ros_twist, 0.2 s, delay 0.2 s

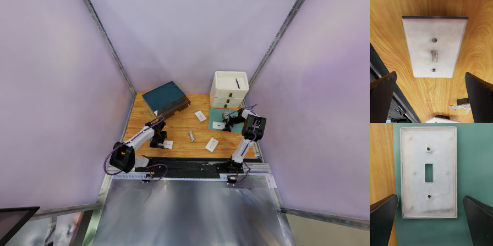R 363 -309 29, 13 73 -67, 99 -12 6, 85. L 176 198 63, -1 1 -100, 100 -9 -1, 85. Camera -158 25 954, 50 1 -86, 2 -100 0

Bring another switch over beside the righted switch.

right_twist: {linear: {x: -0.003, y: 0.001, z: 0.047}, angular: {x: 0.00, y: 0.00, z: 0.00}}
right_gripper: {position: 0.085}
left_twist: {linear: {x: 0.001, y: -0.001, z: -0.056}, angular: {x: 0.00, y: 0.00, z: 0.00}}
left_gripper: {position: 0.085}
